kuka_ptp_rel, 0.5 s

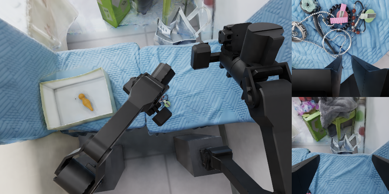R joints 0 71 75 -44 0 0, 358 -230 284, 77 -1 -64, -1 -100 0, 86. L joints -45 106 81 -65 1 9, 236 -14 74, -2 -1 -100, -81 -58 2, 15. Camera 149 8 776, 16 -3 -99, -15 -99 1

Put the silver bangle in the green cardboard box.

R: GRIP(86.0)
L: PTP_REL {A1 -1.38, A2 2.64, A3 1.23, A4 0.23, A5 -0.43, A6 1.26}
